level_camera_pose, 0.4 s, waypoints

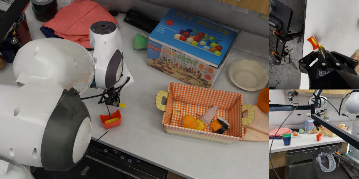R -64 947 571, 5 100 -7, 22 5 98, 12. Camera 1060, 0 84 55, 100 0 0
R484737393505600493522505598012

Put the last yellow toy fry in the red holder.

R479733385500600498484502599000
